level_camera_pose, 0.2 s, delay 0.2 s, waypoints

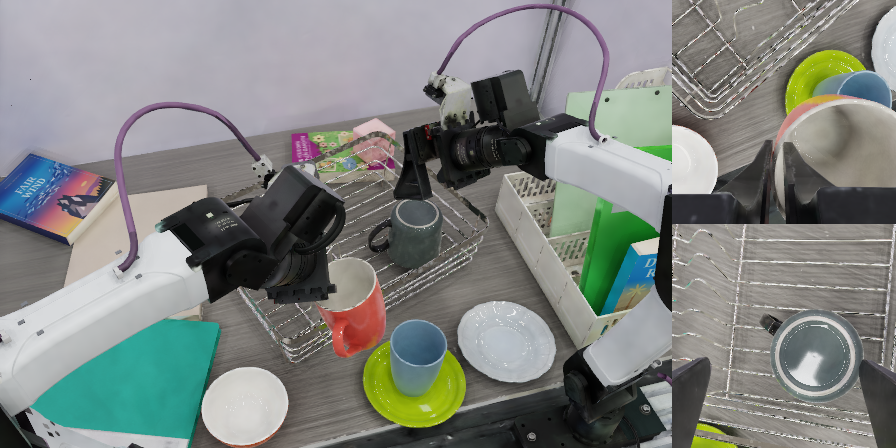R 133 693 761, -62 59 52, 74 23 63, 93. L -23 653 523, 25 72 65, 96 -26 -8, 6. Camera 890, 0 72 69, 100 0 0
R533673440438559552574523563093 L494663381525572565596474492006

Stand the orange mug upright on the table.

R537681441451572550572501569093 L490675376505575566600497496000
